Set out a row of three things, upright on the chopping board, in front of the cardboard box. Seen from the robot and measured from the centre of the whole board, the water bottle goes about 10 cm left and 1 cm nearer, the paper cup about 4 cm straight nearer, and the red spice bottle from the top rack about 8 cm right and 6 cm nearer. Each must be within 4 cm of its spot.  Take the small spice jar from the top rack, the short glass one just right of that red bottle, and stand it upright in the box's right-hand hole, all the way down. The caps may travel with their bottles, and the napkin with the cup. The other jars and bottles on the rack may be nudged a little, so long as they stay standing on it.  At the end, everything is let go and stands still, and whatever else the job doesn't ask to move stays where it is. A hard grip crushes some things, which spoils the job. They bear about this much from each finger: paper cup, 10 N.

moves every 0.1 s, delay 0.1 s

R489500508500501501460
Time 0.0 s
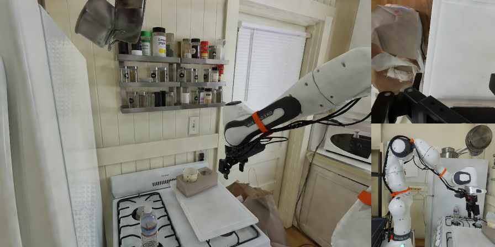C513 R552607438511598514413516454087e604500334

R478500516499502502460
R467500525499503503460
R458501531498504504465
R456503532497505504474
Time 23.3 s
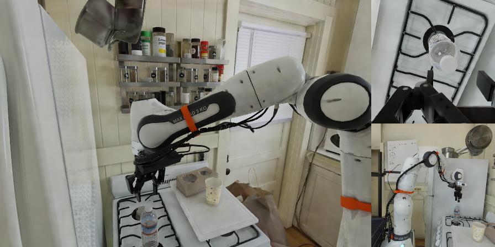C513 R461603391499600500422500437060e572509351

R503498499
R502498499
R502498499
hold
hold
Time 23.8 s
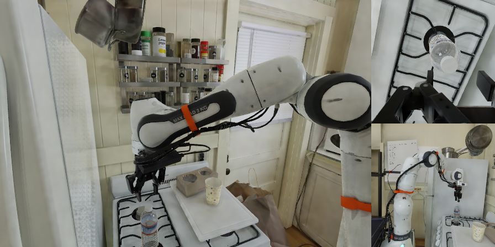C513 R462602391500600500422500437060e572509351

hold
R501502500
R501502500
R501502500
R502512500
R502520500
R501520501
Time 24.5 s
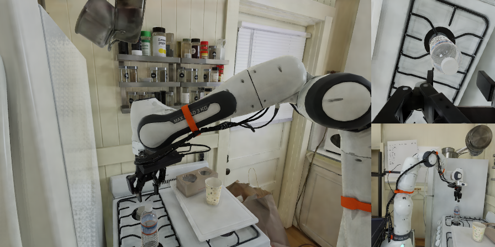C513 R463603390500600500422500437060e573508351

R498522502
R496521504
R495521505
R494519505
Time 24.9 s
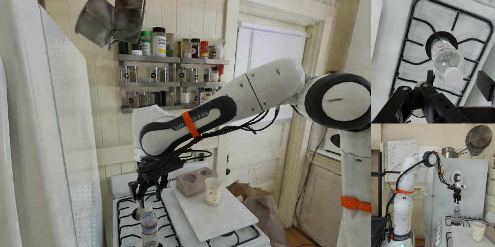C513 R465608390501600500422501437060e572509351

R493517505
R493516506
R493515506
R493515506
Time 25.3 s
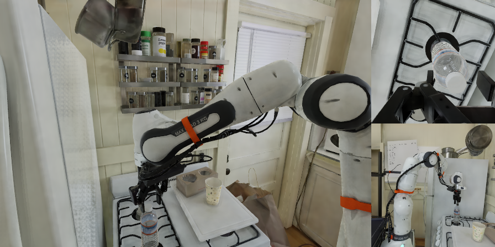C513 R465612389501600500423501437060e572509352

R493514506
R493510506
R493508506
R493505506500500502460
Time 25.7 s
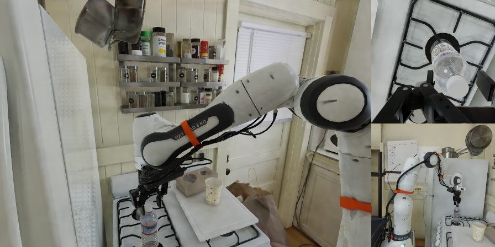C513 R465615389501600500423501437060e571509352

R493505506500500502460
R493505506500500502460
R493505506500500502460
R494504506500500502462
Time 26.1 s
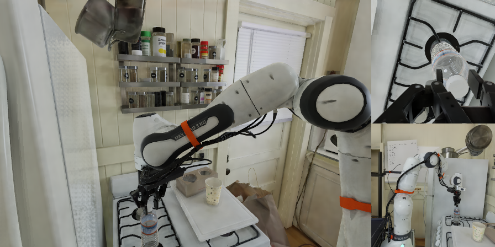C513 R464615390501600500422500437033e571509352

R495503504500500501472
R496503504500500501474
R497503503500499501474
R497503503500499500474
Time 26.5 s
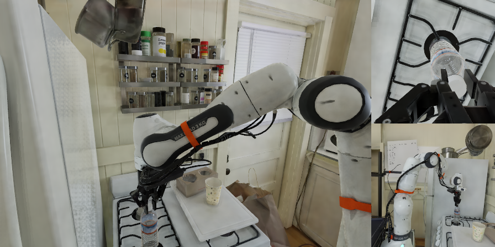C513 R464615390500600500422500437027e571510352

R498503502
R498503502
R498503502
R498503502
R498503501
R498503501
R498503501
R498503501
R498503501
R498503501
R498503501
R498503501
R498503501500499500519
R498503501500499500519
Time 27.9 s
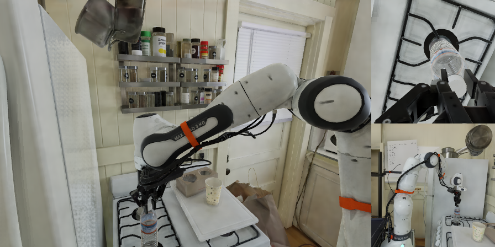C513 R463615391500600500422500437027e571510353

R498503501500499500519
R499502501500499500511
hold
R500495499
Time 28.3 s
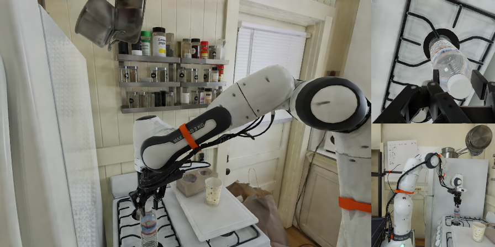C513 R463617391499600500422499437045e570510353

R500494499
R501495499
R502496498
R503497498
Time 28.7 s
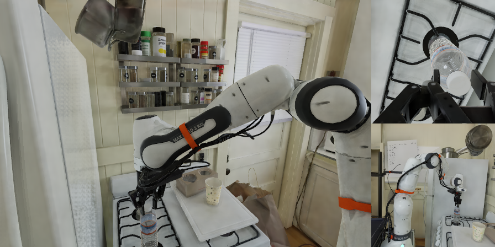C513 R462617391499600500423499437045e570510353

R503498498
R503498498
R504499497
R504499497
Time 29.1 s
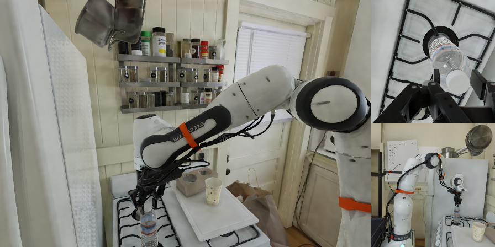C513 R462616391499600500423499436045e570510353

R503500497
R503500498
R502501498
R502501499
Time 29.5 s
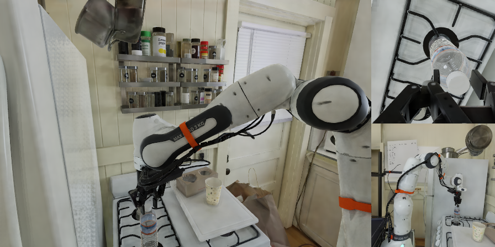C513 R463616391499600500423500436045e570510353

R501501499
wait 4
R497500501
R495500502
R495500502
R495500502
R495500502
R495500502
R495500502
R495500502
R496501502
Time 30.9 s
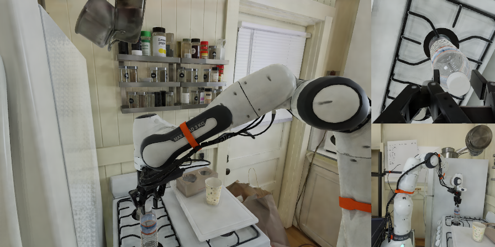C513 R463616391499600500423500436045e570510353

R497502501
R498502501
R498502500
hold
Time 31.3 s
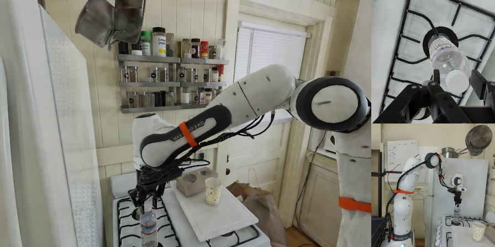C513 R462616391499600500423499436045e570510353

hold
hold
hold
hold
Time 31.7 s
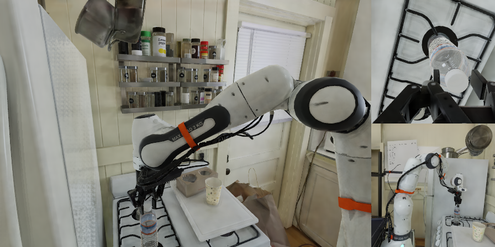C513 R462616391499600500423499436045e569511354

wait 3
R501500501500501499460
R501500501500501500460
R501500501500501500460
R500500501500500500468
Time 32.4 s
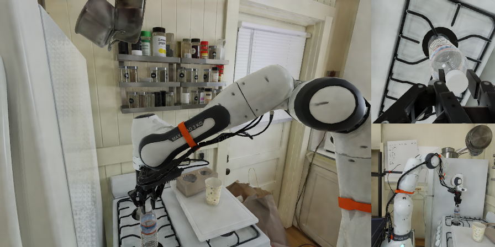C513 R462616391500600500423499436030e569511354

R500500501500500500473
R500500501500500500473
R500500501500500500473
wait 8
R500485500
R500469500
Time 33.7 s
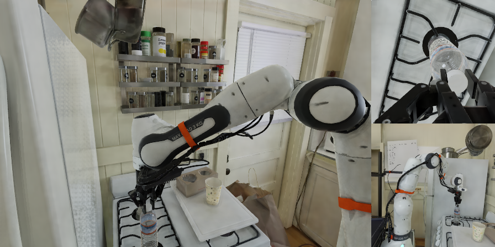C513 R462616391500600500423500437028e569511354

R501450502
R502435502
R513441510
R524452518
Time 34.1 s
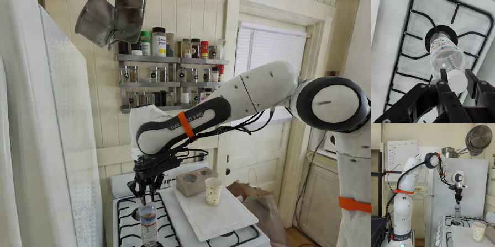C513 R462606393501600500422501437028e571510353

R530466523
R534480526498498502490
R536489527498498502490
R538495525498498502490
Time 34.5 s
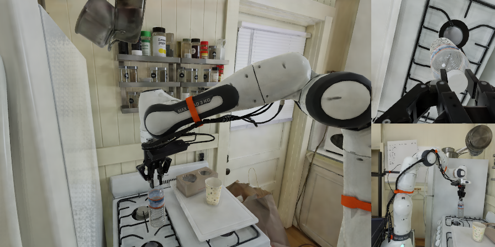C513 R469596403501600502421502438028e575508352

R531496515498498502490
R530496515498497503490
R531495516498497503490
R534494520498497504490
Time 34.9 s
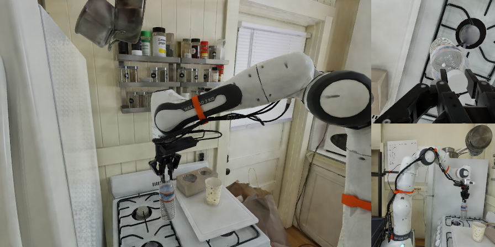C513 R478597412503600501421503438028e578507352

R528494516499498504490
R529494517499498504490
R529495518499497504490
R531495522499497504490
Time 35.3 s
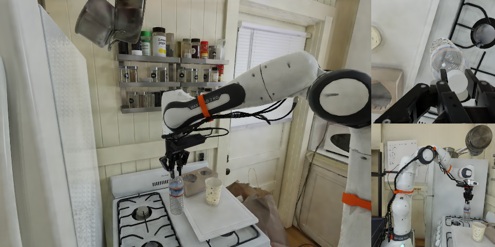C513 R486597421504600500421503438028e581506353

R525495516500497505490
R526495518500498505490
R526495519500498505490
R527495520500498505490
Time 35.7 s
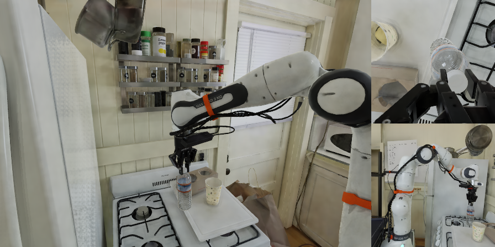C513 R495597429504600500421503438028e583506354

R523495518500497505490
R518501512500497505490
R511506506500497505490
R507509502500498505490
